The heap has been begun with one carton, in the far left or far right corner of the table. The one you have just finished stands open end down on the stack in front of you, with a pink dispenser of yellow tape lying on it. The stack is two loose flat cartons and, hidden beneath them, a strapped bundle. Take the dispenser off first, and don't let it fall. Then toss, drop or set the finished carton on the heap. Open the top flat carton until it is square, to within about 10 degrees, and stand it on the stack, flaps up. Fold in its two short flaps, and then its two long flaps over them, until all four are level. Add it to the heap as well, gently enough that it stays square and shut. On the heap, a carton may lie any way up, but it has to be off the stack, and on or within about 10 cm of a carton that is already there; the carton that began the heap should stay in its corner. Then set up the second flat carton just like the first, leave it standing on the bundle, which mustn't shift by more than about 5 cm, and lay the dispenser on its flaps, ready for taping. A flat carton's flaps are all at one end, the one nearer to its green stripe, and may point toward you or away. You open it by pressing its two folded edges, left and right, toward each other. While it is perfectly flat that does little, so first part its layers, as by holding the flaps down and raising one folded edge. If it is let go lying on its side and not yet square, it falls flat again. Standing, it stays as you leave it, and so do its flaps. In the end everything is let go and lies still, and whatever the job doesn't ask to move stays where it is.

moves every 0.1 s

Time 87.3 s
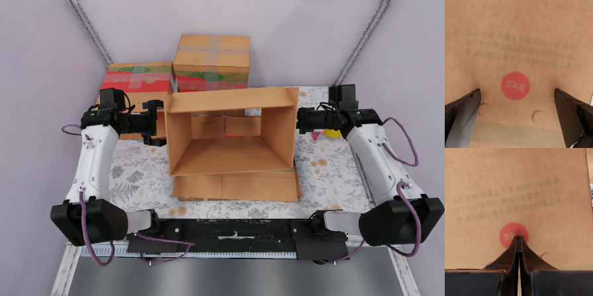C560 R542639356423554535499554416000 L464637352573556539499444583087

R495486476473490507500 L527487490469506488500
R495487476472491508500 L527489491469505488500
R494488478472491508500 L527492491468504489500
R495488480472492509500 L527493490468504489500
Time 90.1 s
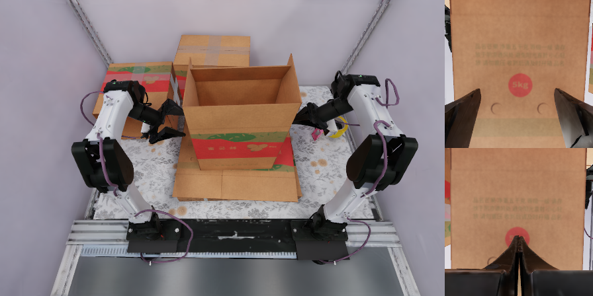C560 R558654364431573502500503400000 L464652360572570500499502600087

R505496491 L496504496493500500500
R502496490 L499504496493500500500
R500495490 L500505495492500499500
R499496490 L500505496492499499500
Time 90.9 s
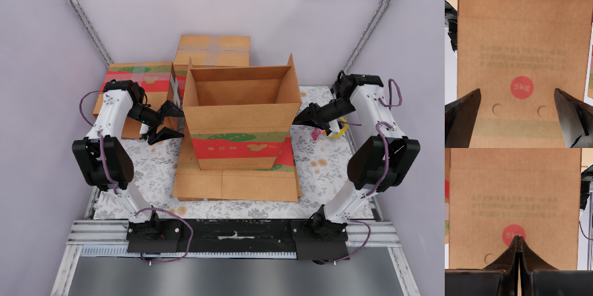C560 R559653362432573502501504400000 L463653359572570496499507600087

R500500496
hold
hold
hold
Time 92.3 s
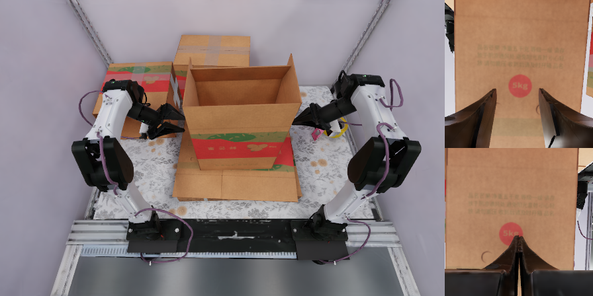C560 R560652362432573504502507400000 L463651360571570500498502600046

R499466506529497501500 L503471502529503501460
R498462505531496502500 L504471501530504501460
R497462506531496504500 L504474502530504501470
R497463508531495504500 L505476504530505500493
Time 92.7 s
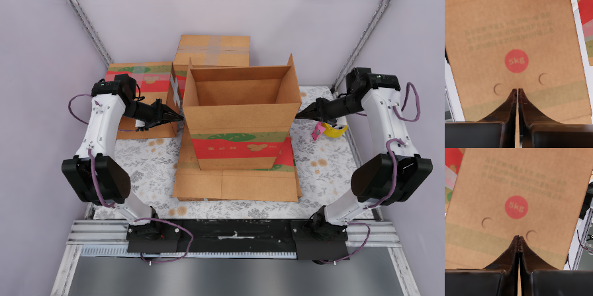C560 R560642362433571521505532406000 L463642360570570518499476597000

R497464509531495504500 L505476505531506500500
R496463508531494504500 L506474505532506500500
R496462508532494504500 L506471505533506500500
R497461507533494504500 L507470504533507499500
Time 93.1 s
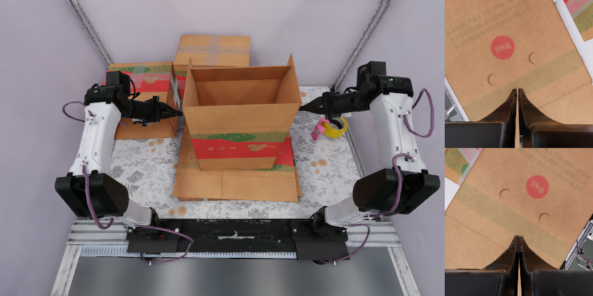C560 R560632363432563537507556417000 L464636360568564535501451587000

R497461508533494504500 L507469504533507499500
R497460508534493503500 L508469505533508500500
R496459508535493503500 L507469505534507500500
R496459508535493503500 L507468505535508501500
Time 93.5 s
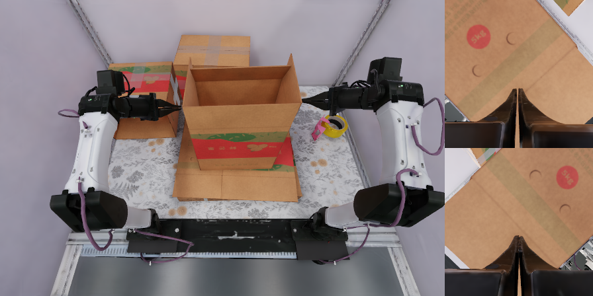C560 R560623364430552549508573433000 L464629361569555547503433574000

R497458507535493503500 L508468504536508501500
R497455507536493502500 L508466504536508501500
R497454507537492502500 L508466504536508502500
R498455508536494501500 L508465504537508502500
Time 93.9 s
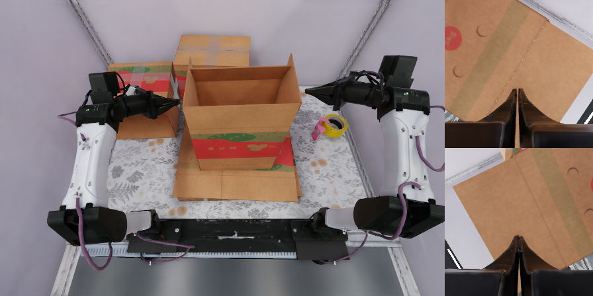C560 R560612365428535560510591459000 L465620362570539560505414550000

R499456509536495500500 L507464504538508503500
R499455507530500496500 L507463503538507503500
R497453504525504492500 L508462502539507503500
R497451503518510488500 L507473500529506503500
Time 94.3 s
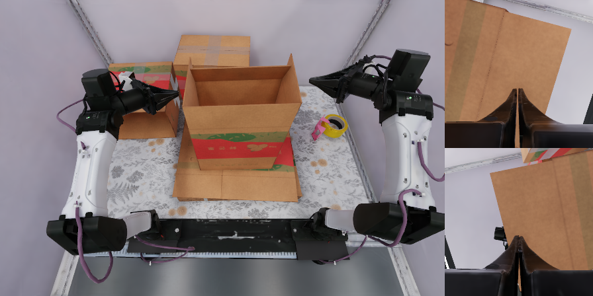C560 R561602367430524567514597480000 L465612363571522567507403524000

R497447504515516484500 L506485499518505502500
R482460506512516480500 L505493499510505502500
R472479512507516477500 L505498499507504501500
R479501517501513483500 L505499499507504501500
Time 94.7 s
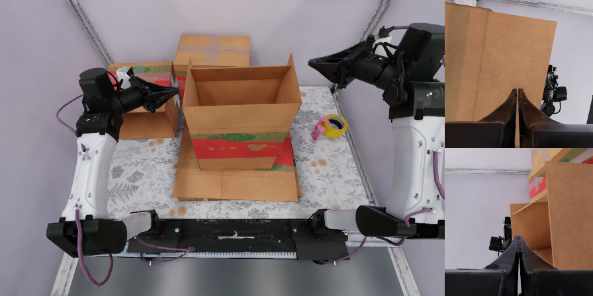C560 R554587364439523576526596493000 L465610363572518567508402518000

R479511520499510485500 L505499499507504501500
R478512518500508487500 L505498499506504501500
R465504514504503487500 L505497498506504501500
R469497510506501490500 L504498499505503501500
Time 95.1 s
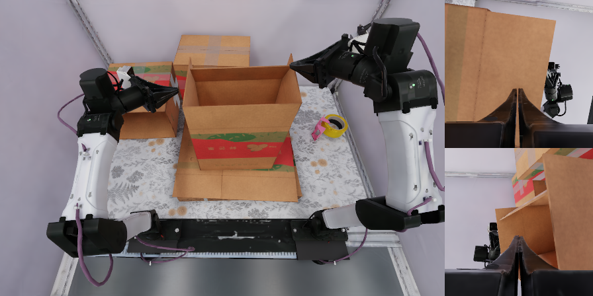C560 R543591367445534576540591488000 L466610363573516567508402515000

R471496510506501490500 L503499499505502502500
R469497511506501490500 L502500499503502502500
R459497509506499489500 L502499499
R466499507505499491500
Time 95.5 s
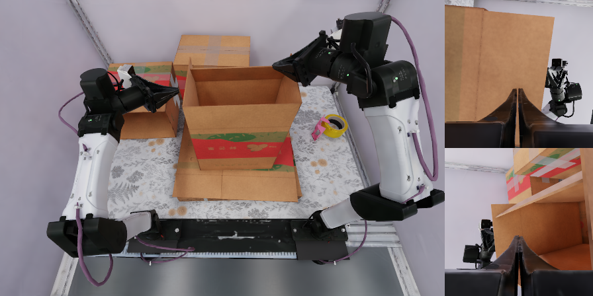C560 R534591367446537575547588490000 L466610363574515566509401512000

R469505508503499491500
R470510508501499491500
R461512506500496490500
R467510505500496492500
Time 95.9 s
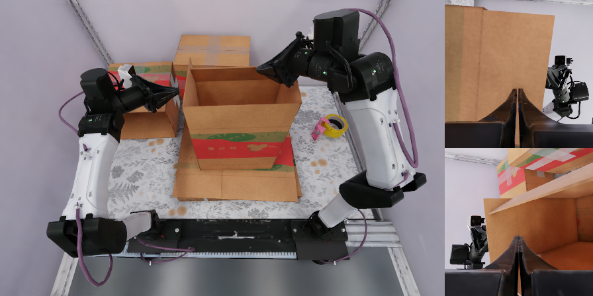C560 R522595367446544572556582491000 L466610363574515566510401511000

R471518507498496493500
R475524508496497494500
R473523507496496495500
R470517518500497497500
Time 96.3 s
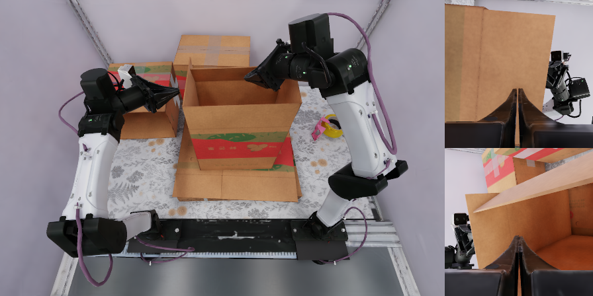C560 R515603369447554565562578487000 L466610363574515565510401512000

R470511528503499500500
R478499538509502504500
R484488543513504507500
R490481546515506509500
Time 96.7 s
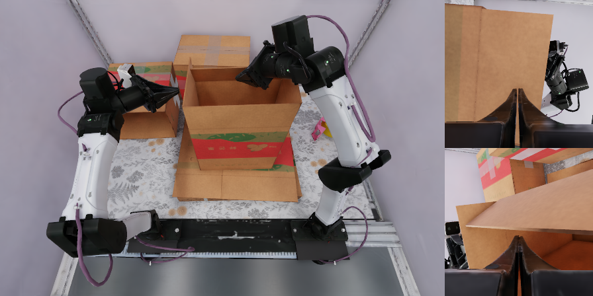C560 R510608375447555564563577486000 L466609363574515565510401512000

R493481549515507509500
R498483538512506507500
R500482524510504506500
R504468508511502507500
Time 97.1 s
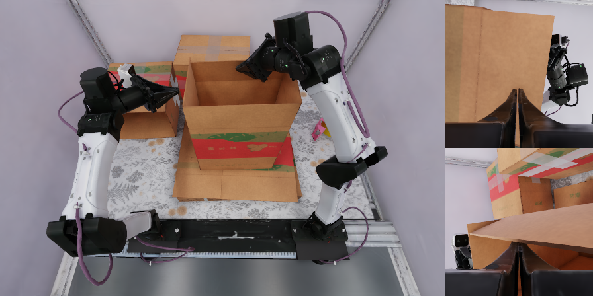C560 R511606383448549570559580489000 L466610363574515565510401512000

R507454498514501510500
R506454497514501510500
R511444490515500513500
R513440485515498515500
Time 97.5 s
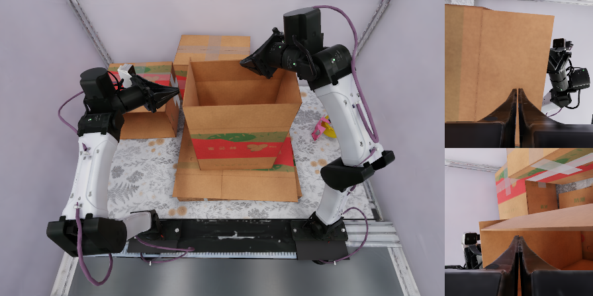C560 R514599381447542574556583493000 L466610363574515565510401512000

R515442484514497515500
R523452484511496516500
R528463483507495517500
R532474484504495516500
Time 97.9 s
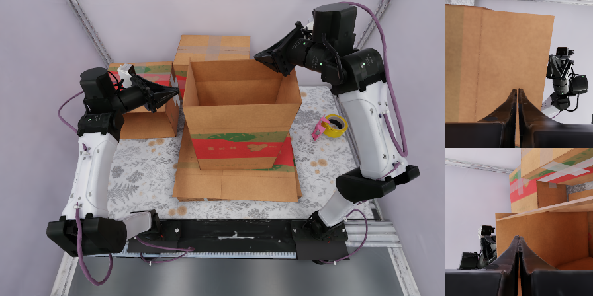C560 R525592376443535575548588495000 L466610363574515565510401512000

R532475484503495516500
R531476484503494515500
R531481485502494514500
R519484489503494511500
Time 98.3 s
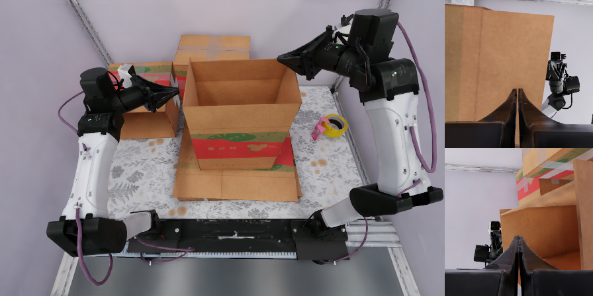C560 R539590372441532574538592491000 L466610363574515565510401512000

R519484489504494511500
R521484488504494512500
R530485487503495512500
R537484488505496513500
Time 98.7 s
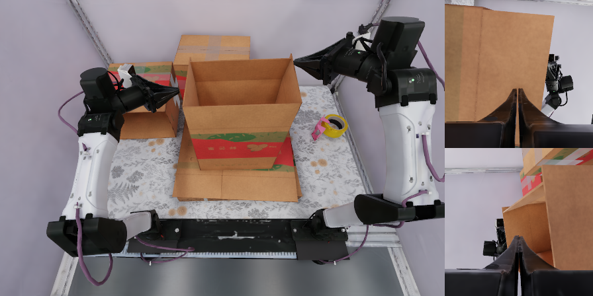C560 R549590369439529574530595487000 L466610363574515565510401512000

R535484486506493513500
R531488487507492512500
R516502491507489510500
R502516495507486509500
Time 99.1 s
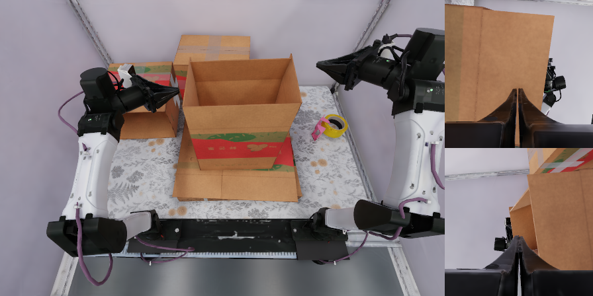C560 R562593367436523573519597486000 L466610363574515565510401512000

R493522497507485507500
R491519499508486506500
R492511499509489505500
R493506498509491504500
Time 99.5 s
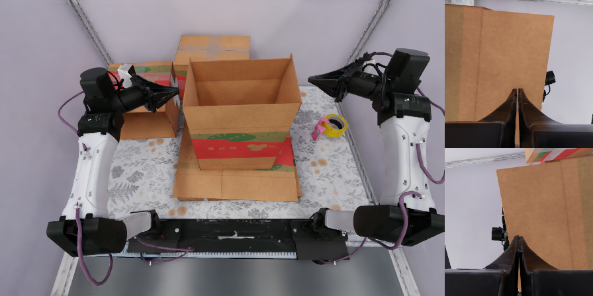C560 R560604367427521565514598484000 L466610363574515565510401512000

R494503497509493503500
R494500498508494502500
R495500498507495502500
R495499499507495502500
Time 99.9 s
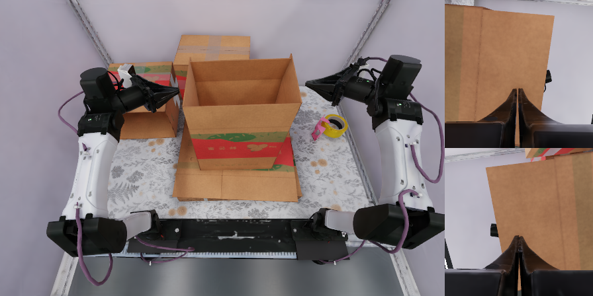C560 R559607367425518563512598486000 L466610363574515565510401512000

R495500498506495502500
R495501498506495502500
R495501498506495501500
R495499498506496501500
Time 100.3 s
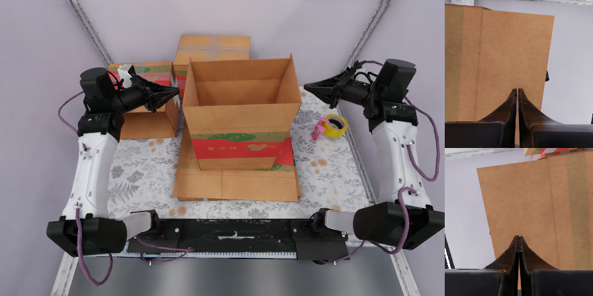C560 R559610367423518562511598485000 L466610363574515565510401512000

R496496498506496501500
R496494498506496501500
R496493498506497501500
R496493498505497500500
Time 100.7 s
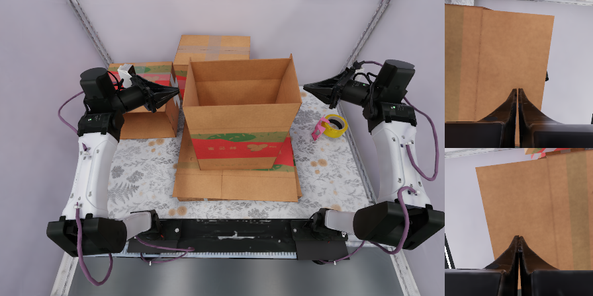C560 R559610367423517561511598486000 L466610363574515565510401512000

R496494498505497500500
R497494498505498500500
R498495499504498500500
R499497499503499500500
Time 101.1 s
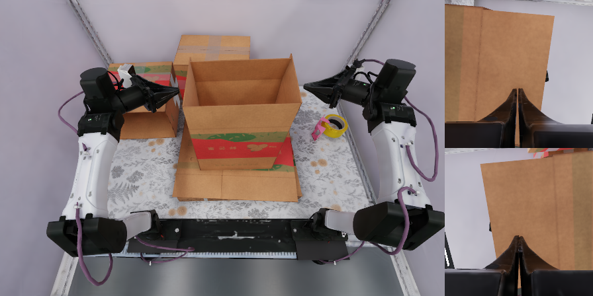C560 R558609366422515561511599490000 L466610363574515565510401512000

hold
hold
hold
hold
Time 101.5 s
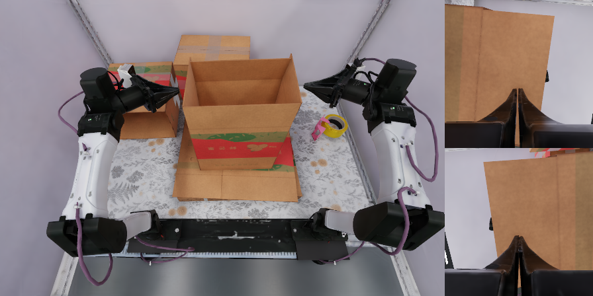C560 R558608366421514560511599492000 L466610363574515565510401512000

R503498502497506497500
R506495504495511494500
R508479504496516491500
R509462503500519487500
R509452503503522484500
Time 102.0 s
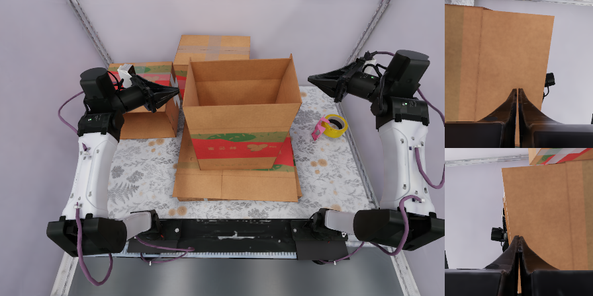C560 R559599366430518569516598491000 L466610363574515565510401512000

R510455505502524482500
R496477512499520482500
R483498519496516483500
R476515521494512484500
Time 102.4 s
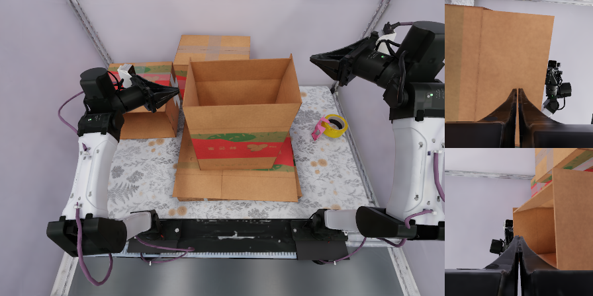C560 R553585366441521578528596496000 L466610363574515565510401512000

R474519521494510484500
R474515519497508485500
R470509515500506485500
R481508512500505488500
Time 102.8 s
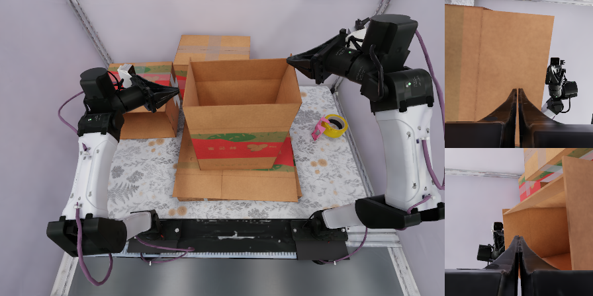C560 R540588368444529577538592493000 L466610363574515565510401512000

R480509512500505487500
R477509512500504487500
R467509511501502485500
R475510509500502488500
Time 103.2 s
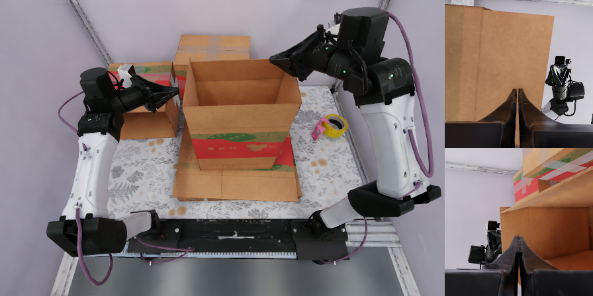C560 R529588370444533576545589495000 L466610363574515565510401512000

R478515512499502488500
R478518513498502488500
R469517513499500488500
R475517509499499490500
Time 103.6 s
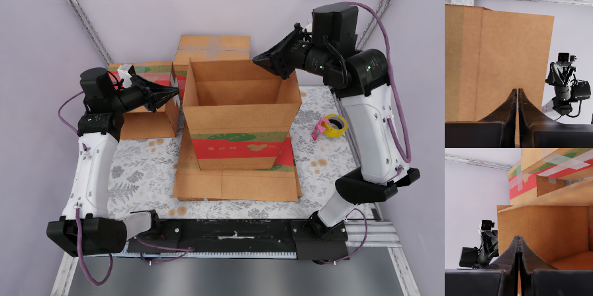C560 R519591372444537574551586496000 L466610363574515565510401512000

R480526512497500490500
R484530515496501491500
R480530516496500492500
R478528526498500494500
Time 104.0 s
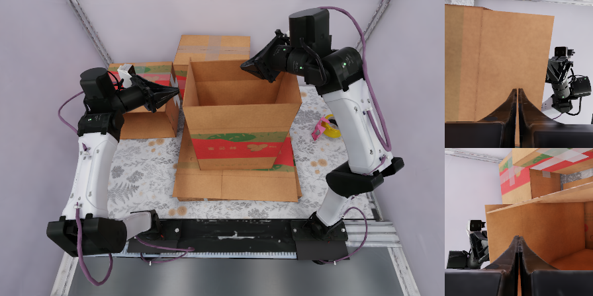C560 R513597374444543571555583493000 L466610363574515565510401512000

R482523536501502497500
R492511543505505499500
R498500547509507502500
R502495535508507501500
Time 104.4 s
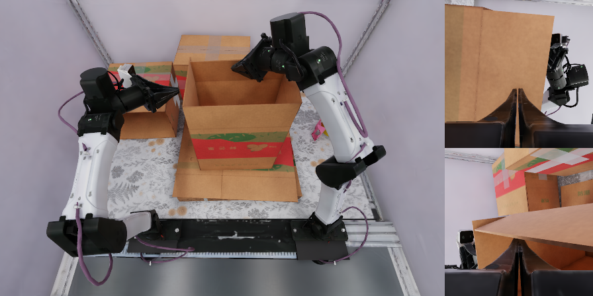C560 R507605382444546569557582491000 L466610363574515565510401512000

R506494525507506500500
R511485510507505501500
R515476502508504502500
R520458492511503505500
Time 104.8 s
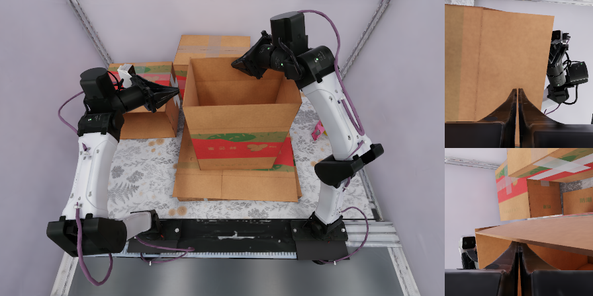C560 R508604386445543571555583492000 L466610363574515565510401512000

R525440481514502509500
R533438475513500512500
R538443473511498513500
R541457475507497513500
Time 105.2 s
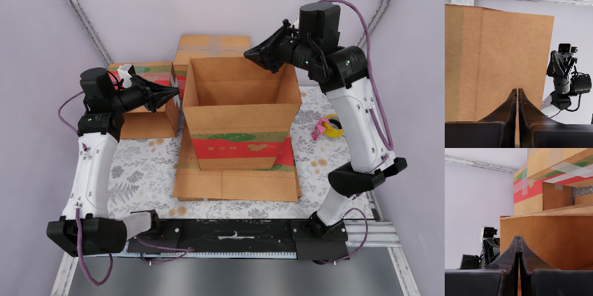C560 R518590378442531575547588500000 L466610363574515565510401512000

R527473486504498510500
R525488490501497509500
R528496492498497508500
R537502490496498508500
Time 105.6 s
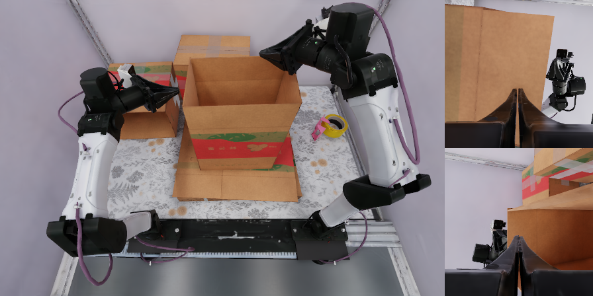C560 R525587375438527574541591500000 L466610363574515565510401512000

R535494490498499507500
R533489485500498508500
R533489484500497509500
R538495485497497509500
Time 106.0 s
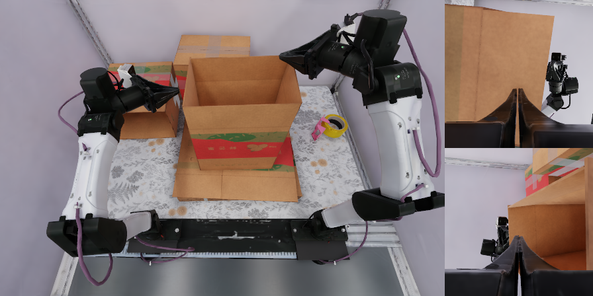C560 R540587371437526573533594495000 L466610363574515565510401512000

R533496490498498508500
R531494489499497508500
R531496488499496508500
R538495488500496509500
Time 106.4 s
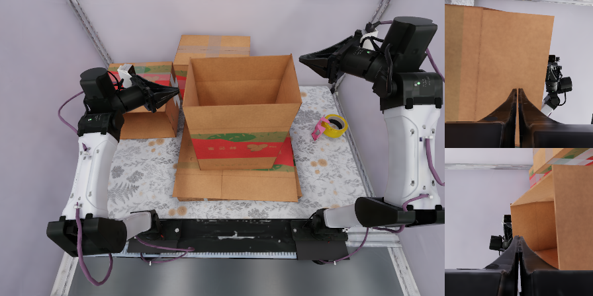C560 R552587368436523573525596492000 L466610363574515565510401512000

R532494490501498507500
R518509492501494507500
R506523494500491507500
R503535497499490507500
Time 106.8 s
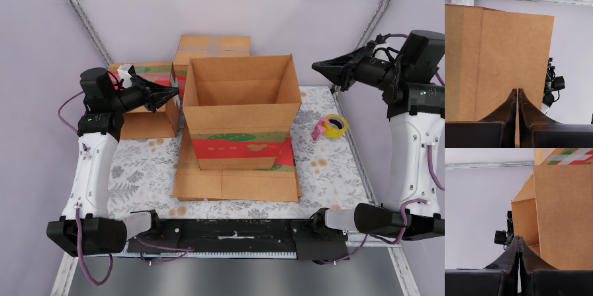C560 R558591366432520571519598491000 L466610363574515565510401512000

R505522501501493505500
R502515502503494504500
R498510500505494503500
R497514499503494503500
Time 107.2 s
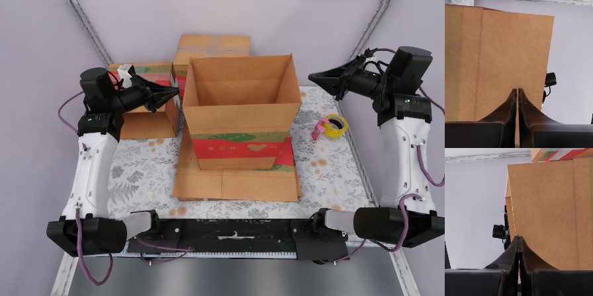C560 R559601366426517565514598489000 L466610363574515565510401512000

R498514500502495502500
R499509501502496502500
R499507500502497501500
R499506500502497501500
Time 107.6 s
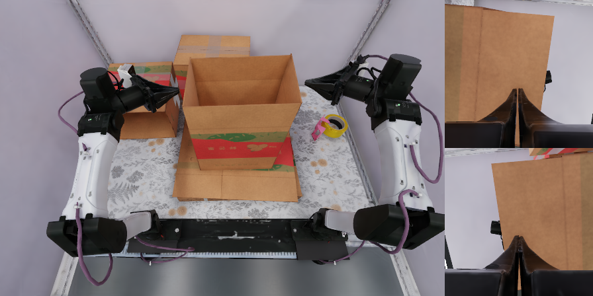C560 R558606366423516562512599490000 L466610363574515565510401512000

R499506500502498501500
R499506500501498501500
R500507500501498501500
R500504500
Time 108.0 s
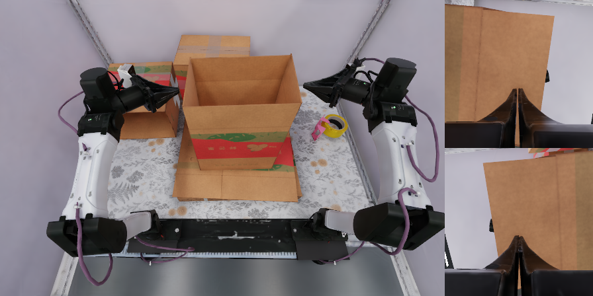C560 R558608366422515561511599490000 L466610363574515565510401512000

hold
hold
hold
hold
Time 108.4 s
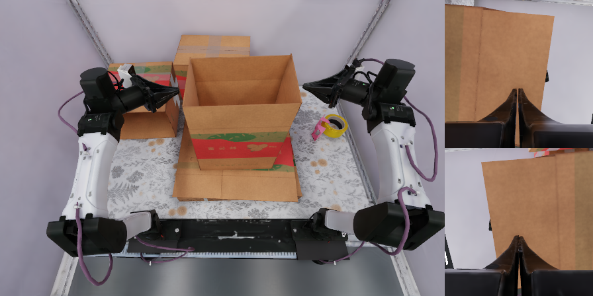C560 R558609366422514560511599491000 L466610363574515565510401512000

hold
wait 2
R493502498497496499500 L507502499498504501500
R485504496494491497500 L515503498495508503500
R472502498492488494500 L528503500493512506500
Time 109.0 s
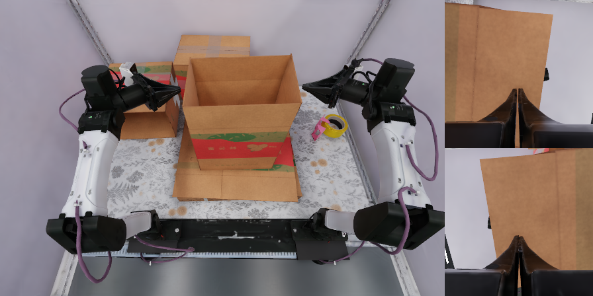C560 R556608366420516558512599490000 L469608363576516563511401512000

R461500500492486491500 L537504502491513508500
R455508500491489487500 L543512501490511512500
R456518501490494484500 L543521501488506515500
R470520502491499486500 L529522500490502513500
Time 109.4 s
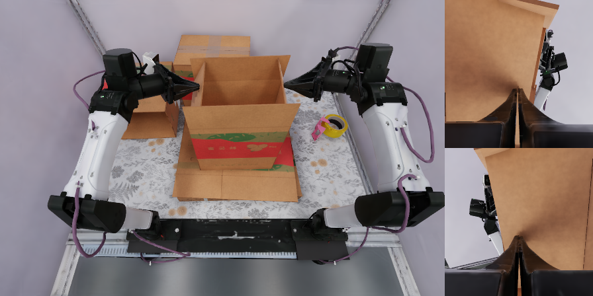C560 R541607365414525544522597487000 L483608364582527551522404516000

R475529503491502483500 L523531500489499515500
R478536505491503481500 L520538502489498517500
R483532505493503483500 L515533502491498515500
R485536505494502485500 L514537502492499513500
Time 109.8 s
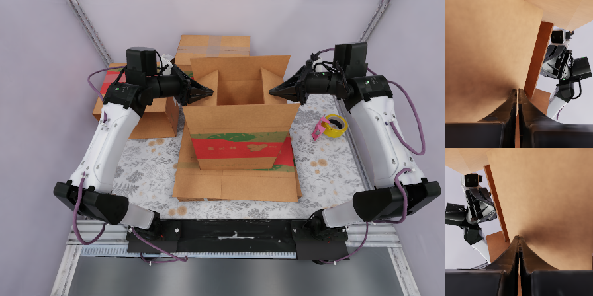C560 R533614365418539541534592481000 L491614364578540548533408523000

R491538507495503486500 L508539502493499512500
R493539506496502489500 L505539501495500510500
R494544504496500491500 L504544500495501508500
R498537502495499493500 L501541498494501506500
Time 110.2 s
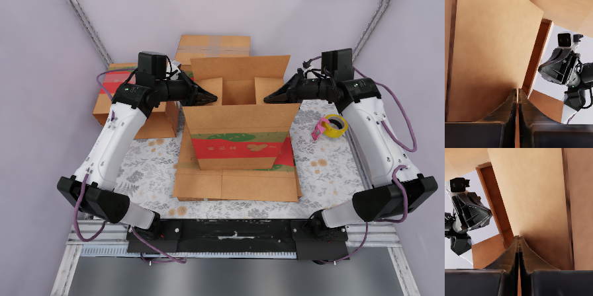C560 R531622365421546540540589477000 L493622364575547547539412526000

R500523500497499495500 L498531497494501505500
R503511496497496496500 L496511495500502505500
R506507494496494497500 L494505493501502506500
R512497494496492498500 L492492493506503507500
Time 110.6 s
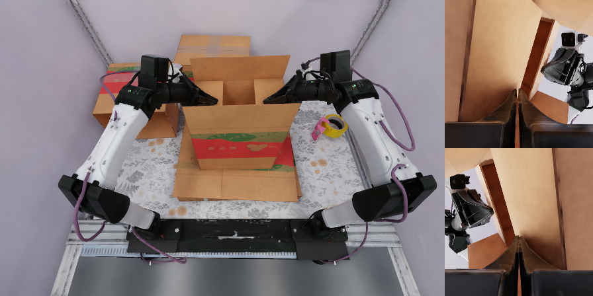C560 R531623364420547538541588478000 L493623364575547547540412525000

R516488493495489500500 L489478492510504508500
R522475504499492502500 L488459495515504506500
R523468512503493503500 L489449498518503504500
R516478508501495502500 L492468500511502504500
